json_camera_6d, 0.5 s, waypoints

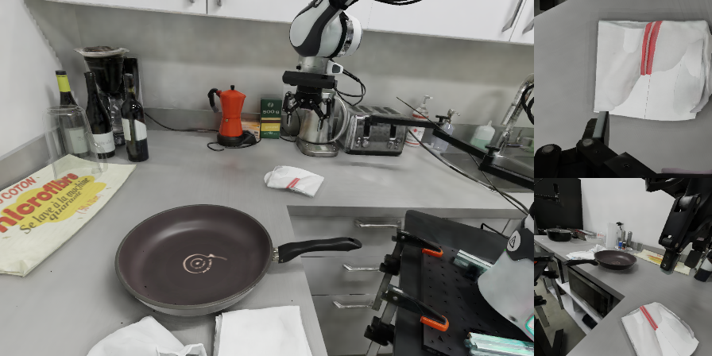R 116 -154 913, -8 89 45, -94 -21 26, 89. Camera 470, 8 -89 -45
{"arm": {"position": [0.116, -0.154, 0.913], "rotation": [-0.324, 0.402, -0.856, -0.943, -0.212, 0.257], "gripper": 0.089}}

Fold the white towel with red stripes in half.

{"done": true}
